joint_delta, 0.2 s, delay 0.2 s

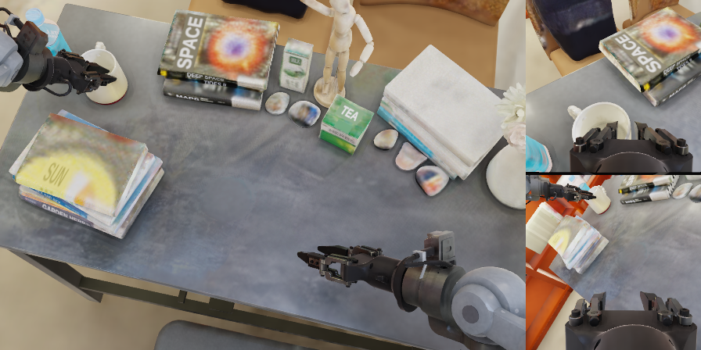R joints 27 19 -97 118 107 -13 -7, 368 -62 164, 23 76 -61, 50 -63 -59, 51. L joints 154 46 -69 -45 -94 4 34, 667 408 86, 51 -35 -79, -57 -82 0, 25. Camera 118 -30 1077, 37 8 -92, 21 -98 0

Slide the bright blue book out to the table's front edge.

R439583514450568565475499 L405455523411538533496511
